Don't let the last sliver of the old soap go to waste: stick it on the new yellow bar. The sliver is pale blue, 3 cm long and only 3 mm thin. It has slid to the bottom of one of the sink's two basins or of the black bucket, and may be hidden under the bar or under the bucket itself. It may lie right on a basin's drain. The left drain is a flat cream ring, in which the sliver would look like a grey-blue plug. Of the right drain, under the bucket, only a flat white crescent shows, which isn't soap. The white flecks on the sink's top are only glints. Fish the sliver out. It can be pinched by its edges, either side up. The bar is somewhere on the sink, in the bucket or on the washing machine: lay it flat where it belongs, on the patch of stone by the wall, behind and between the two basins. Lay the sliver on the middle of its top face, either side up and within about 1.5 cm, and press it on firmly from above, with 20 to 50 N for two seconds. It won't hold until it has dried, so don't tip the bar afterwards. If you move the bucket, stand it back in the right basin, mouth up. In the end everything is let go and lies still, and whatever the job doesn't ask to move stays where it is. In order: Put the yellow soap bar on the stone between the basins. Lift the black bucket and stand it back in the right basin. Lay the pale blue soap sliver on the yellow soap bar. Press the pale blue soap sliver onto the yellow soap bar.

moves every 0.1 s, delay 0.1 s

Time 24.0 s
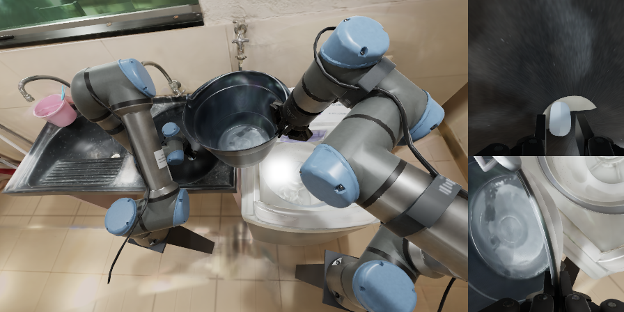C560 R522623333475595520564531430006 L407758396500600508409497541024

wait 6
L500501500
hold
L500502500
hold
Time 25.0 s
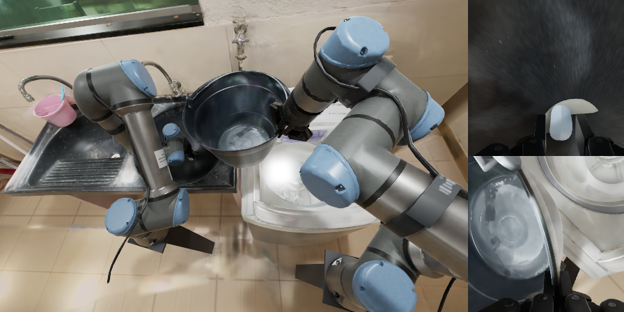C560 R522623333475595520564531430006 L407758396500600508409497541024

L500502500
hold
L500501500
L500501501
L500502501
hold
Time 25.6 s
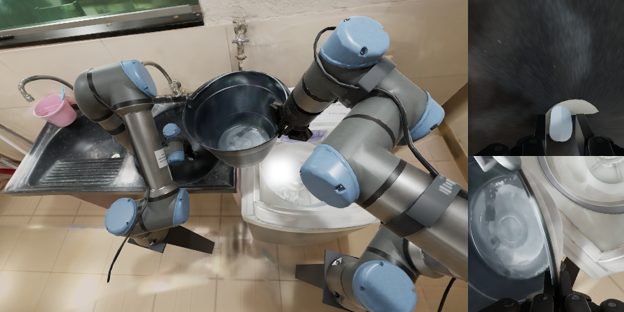C560 R522623333475595520564531430006 L407759397500600508409497541024

hold
L500501500
hold
L500502500
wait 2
L500501500
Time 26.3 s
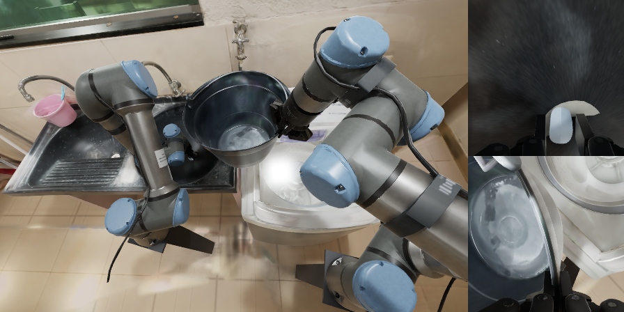C560 R522623333475595520564531430006 L407760397500600508409497541024

L500502500
L500502500
hold
L500501500
hold
L500502500
L500500500
hold
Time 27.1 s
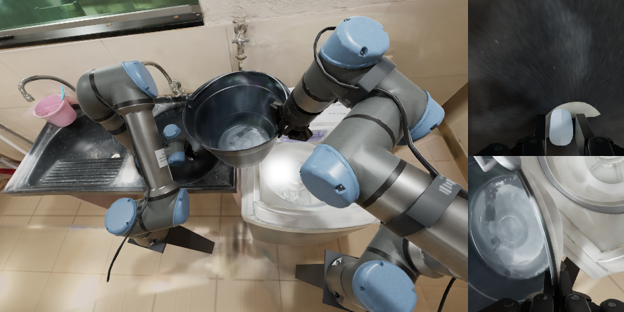C560 R522623333475595520564531430006 L407760397500600508409497541024

L500499499
hold
L500500500500500500475
L500500500500500500475
L500500501500500500476
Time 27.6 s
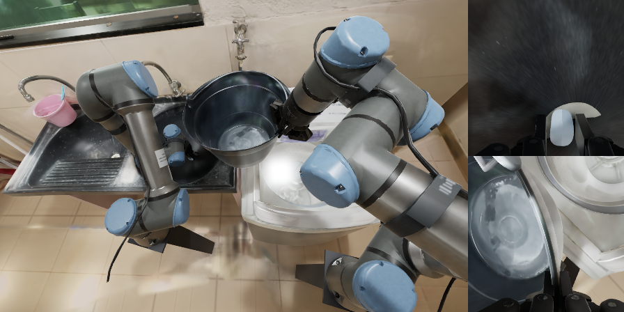C560 R522623333475595520564531430006 L407760397500600508409497541017

L500500500500500500482
L500500500500500500482
L500500500500500500482
hold
L500492499
L500483500
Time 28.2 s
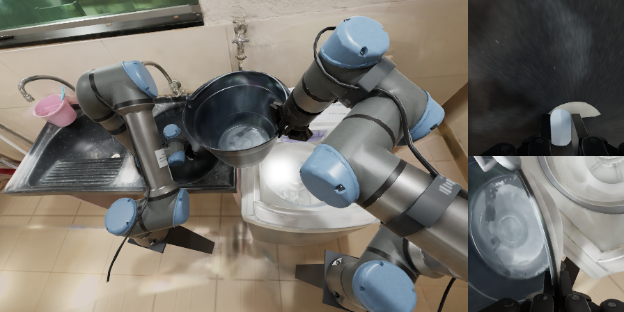C560 R522623333475595520564531430006 L407760397500600508409497541017

L493470503
L486463507
L477460512
L473462514499499500490
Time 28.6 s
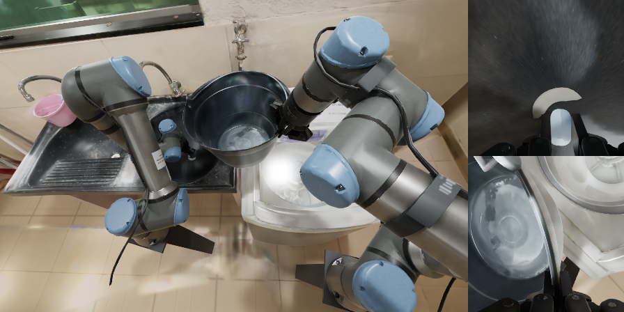C560 R522623333475595520564531430006 L403748398500600508409497541017

L471465516
L470465517
L470465517
L470464518
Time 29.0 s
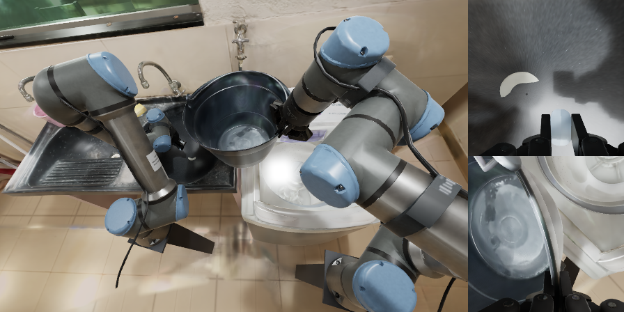C560 R522623333475595520564531430006 L393736404500600506408498540017

L470464518499499500490
L470465519
L470466519
L471466519
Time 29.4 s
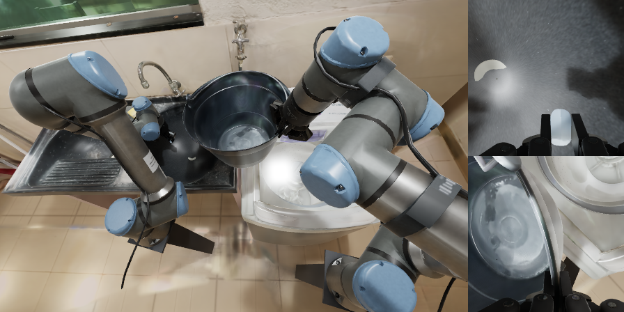C560 R522623333475595520564531430006 L383723410500600505408498540017

L471466520
L470466520499499500490
L470467521
L469467522
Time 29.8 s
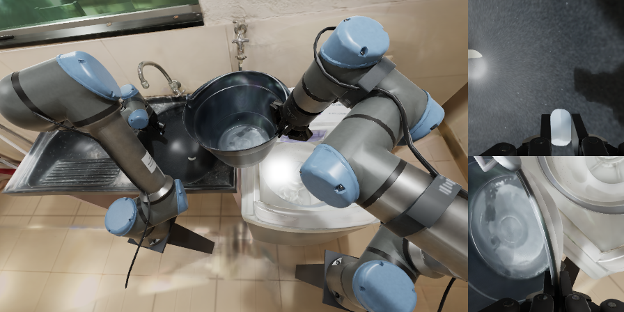C560 R522623333475595520564531430006 L372712417500600504408499539017

L469469523
L468470524499500501490
L469472525
L468474526498499500490
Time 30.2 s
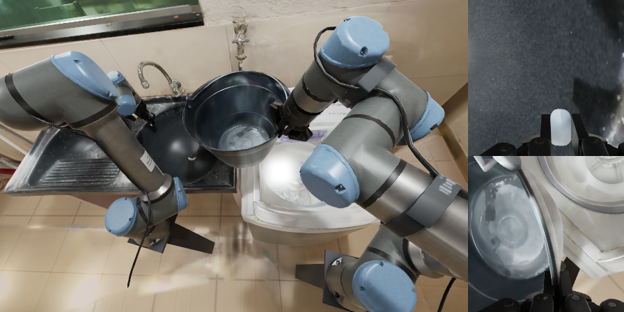C560 R522623333475595520564531430006 L362701426500600503408498539017

L468477526
L467477527
L468478528499500500490
L468478528
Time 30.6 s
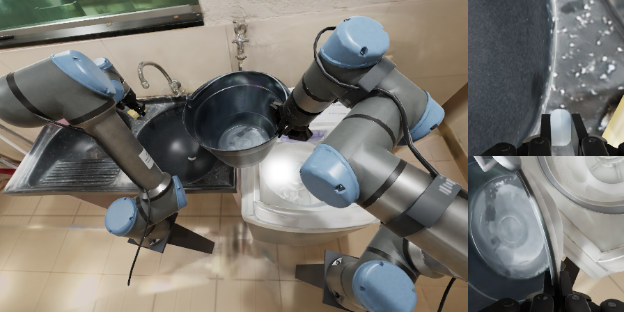C560 R522623333475595520564531430006 L350692436500600502408499538017

L469483527498499500490
L470486525
L478502519
L484515513
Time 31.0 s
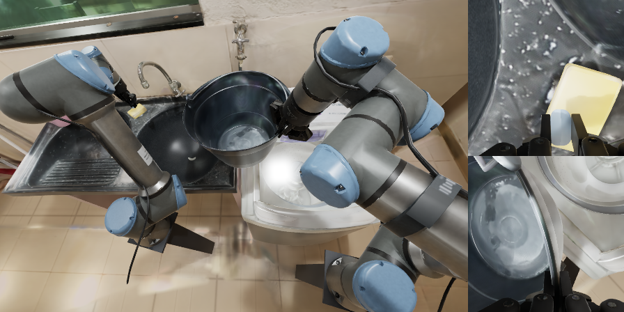C560 R522623333475595520564531430006 L340687445500600501407500537017

L493523505
L496520503
L499512500
L499507499
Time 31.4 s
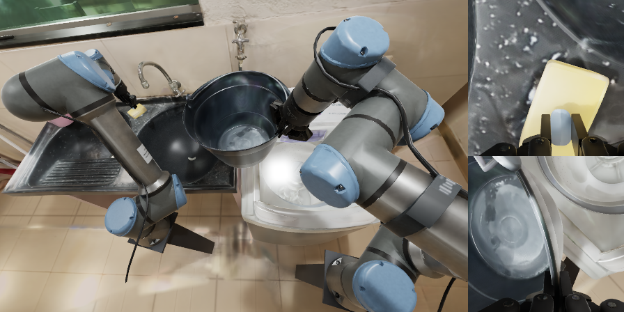C560 R522623333475595520564531430006 L339694447500600501407500537017

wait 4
L500501500
L500502500
L500502500
L500502500
hold
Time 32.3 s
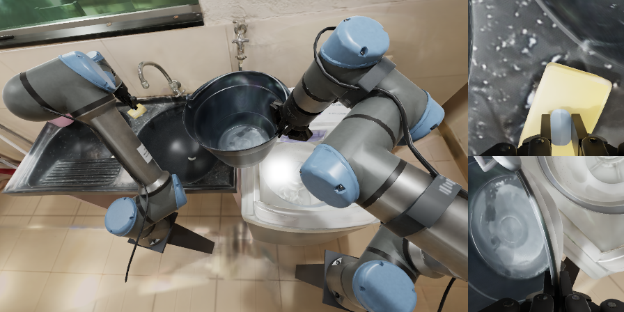C560 R522623333475595520564531430006 L338695446500600500407500537017

L500502500
hold
L500502500
L500502500
L500502500
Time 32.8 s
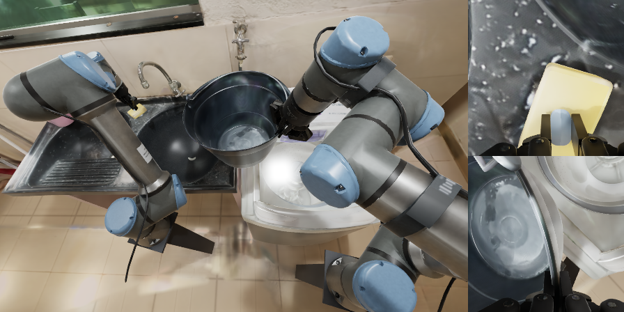C560 R522623333475595520564531430006 L338695447500600500407500537017

L500502500
L500500500
hold
L500499500
L500498500
L500497500
L500497500
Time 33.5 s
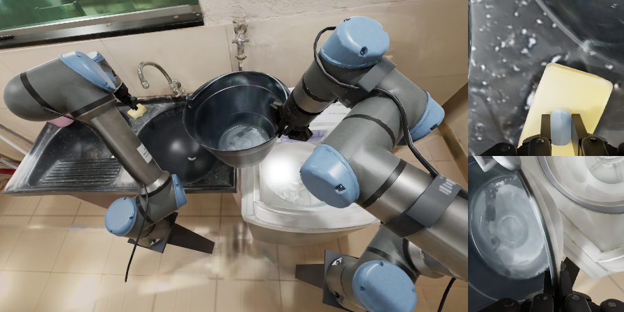C560 R522623333475595520564531430006 L338695446500600500407500537017

L500498501
L499497501501500500514
L499497501501500500511
L500495501501500500511
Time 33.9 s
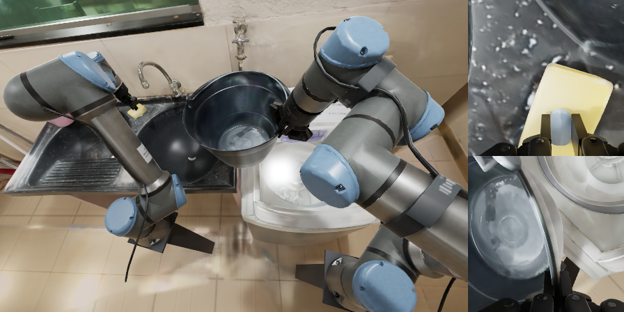C560 R522623333475595520564531430006 L338695447500600501407500537023

L501495500500500500505
L501494500
L500493501
L500495502500500501471
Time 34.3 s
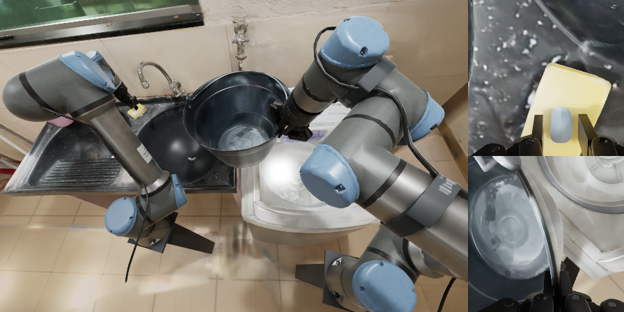C560 R522623333475595520564531430006 L338694446501600500407500537028

L500498502500500501471
L501501501500500501472
L500503501500500500487
L500503500
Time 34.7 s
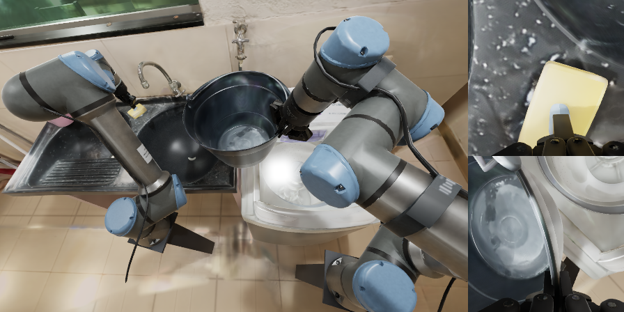C560 R522623333475595520564531430006 L338693447499600500407499537000

L500503500
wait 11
L500506500
L500507500
L501506500
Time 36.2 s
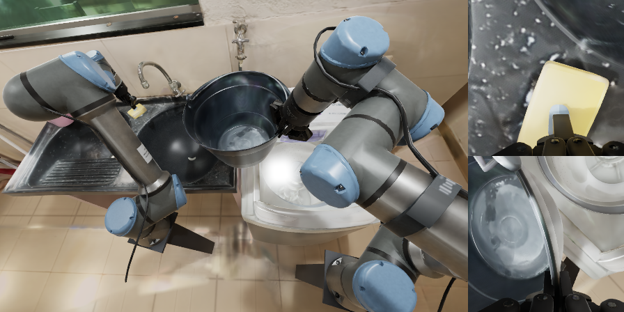C560 R522623333475595520564531430006 L338695447500600500407499537000

L501502499
L501502499
L501503499
L501503499
L501504498
L501504498
L501504498
L501503498
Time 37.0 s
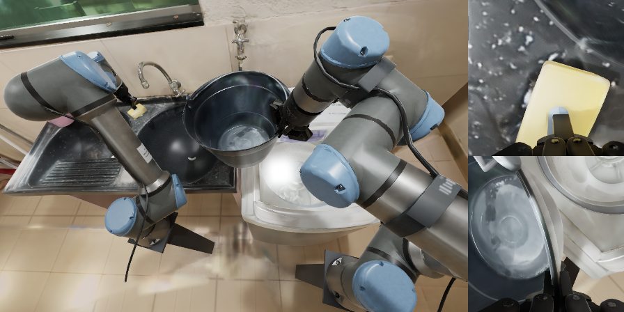C560 R522623333475595520564531430006 L338695447499600501407499537000

L501503498
L501503498
L501503498
L501503498
L501503498
L501503498
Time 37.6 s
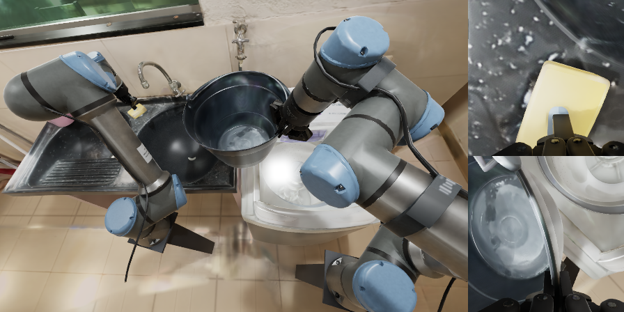C560 R522623333475595520564531430006 L338695447499600501407499537000

L501503498
L501503498
L501503498
L501503498
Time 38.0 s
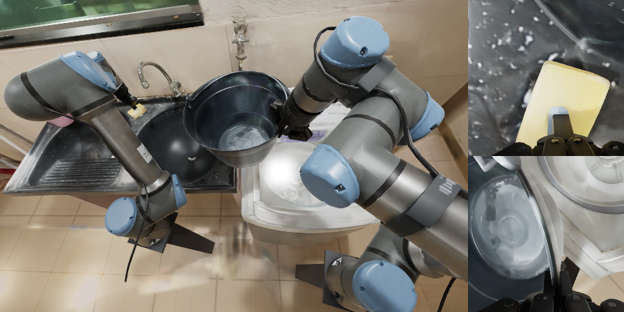C560 R522623333475595520564531430006 L338695447499600501407499537000

L501503498
L501503498
L501503498
L501503498
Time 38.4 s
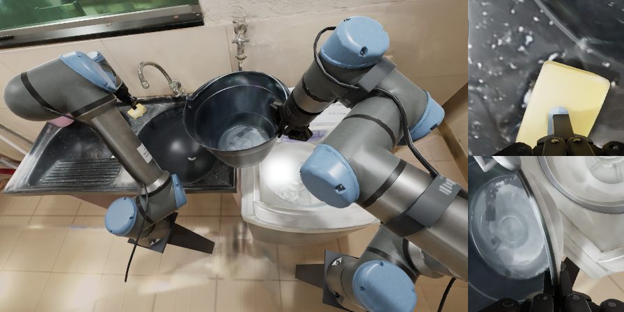C560 R522623333475595520564531430006 L338695447499600501407499537000

L501503498
L501503498
L501503498
L501503498
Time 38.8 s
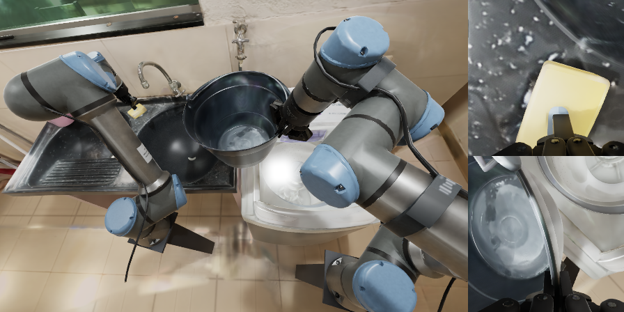C560 R522623333475595520564531430006 L338695447499600501407499537000

L501503498
L501503498
L501503498
L501503498
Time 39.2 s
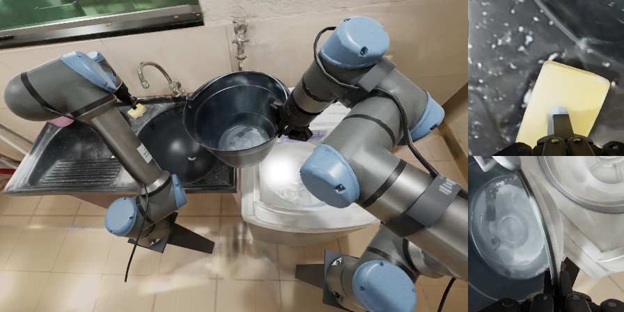C560 R522623333475595520564531430006 L338695447499600501407499537000

L501503498
L501503498
L501503498
L501503498
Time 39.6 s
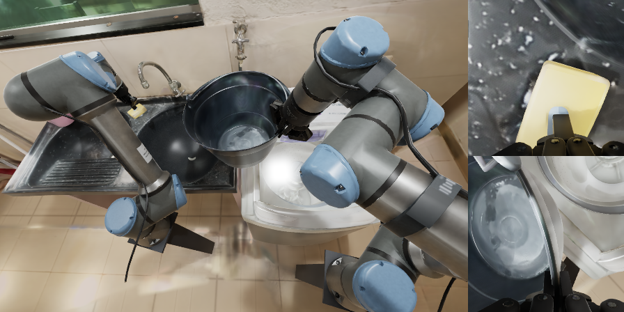C560 R522623333475595520564531430006 L338695447499600501407499537000

R492502501 L501494498
R484505503 L501485498
R466511507 L501466490499500500531
R455515509501500501494 L500451485500500500531
R440519511 L499447480500500500540
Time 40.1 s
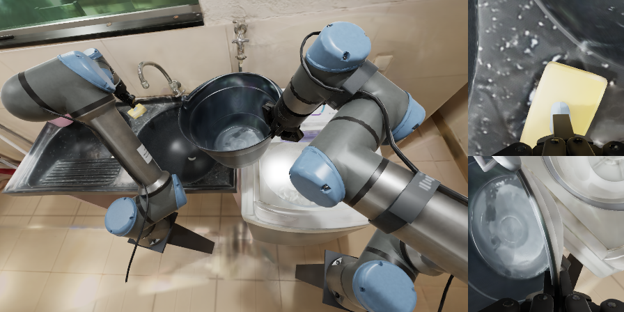C560 R512626335475595520564532430006 L338686444500600500407500537012

R435521512 L499453480500500500540
R431525514 L499465485501500500540
R432525515 L500474489501500500533
R433528516 L500487494500500500521
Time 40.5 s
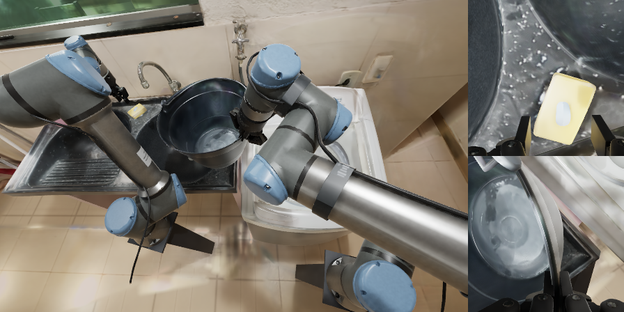C560 R489634340474594520564532430006 L338673439500600500407500537060

R434530516 L500493497500500500509
R436534517 L500498499
R437536517501500500494 L500498500
R441540519
